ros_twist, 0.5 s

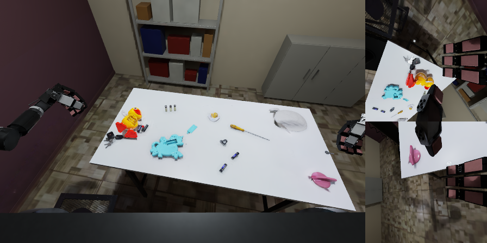R 487 -772 93, 27 73 -63, -5 -64 -76, 63, tips -28 90 162, -21 154 180, -25 179 158, -23 197 129. L 643 480 200, 66 -75 -4, -50 -46 73, 50, tips -24 -98 157, -28 -149 164, -33 -170 139, -32 -188 111. Base. Camera 111 2 738, 64 0 -77, 0 -100 0

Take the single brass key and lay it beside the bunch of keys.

right_twist: {linear: {x: 0.022, y: -0.072, z: -0.067}, angular: {x: 0.41, y: -0.40, z: -0.84}}
right_gripper: {position: 0.021}
right_thumb: {thumb_x: 0.011, thumb_y: 0.005, thumb_z: -0.006}
right_index: {index_x: -0.028, index_y: -0.082, index_z: -0.075}
right_middle: {middle_x: -0.030, middle_y: -0.088, middle_z: -0.074}
right_ring: {ring_x: -0.027, ring_y: -0.087, ring_z: -0.069}
left_twist: {linear: {x: 0.000, y: 0.000, z: 0.000}, angular: {x: 0.00, y: 0.00, z: 0.00}}
left_gripper: {position: 0.049}
left_thumb: {thumb_x: 0.000, thumb_y: 0.000, thumb_z: 0.000}
left_index: {index_x: 0.000, index_y: 0.000, index_z: 0.000}
left_middle: {middle_x: 0.000, middle_y: 0.000, middle_z: 0.000}
left_ring: {ring_x: 0.000, ring_y: 0.000, ring_z: 0.000}
cmd_vel: {linear: {x: 0.000, y: 0.000}, angular: {z: 0.000}}
